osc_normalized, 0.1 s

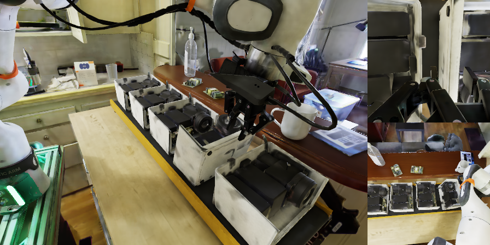R 607 -238 225, -10 17 -98, -25 95 19, 40. Camera 313 -607 496, 32 81 -49, 94 -35 3

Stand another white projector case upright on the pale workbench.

[-0.002, 0.001, 0.004, 0.000, 0.000, 0.000, 0.09]
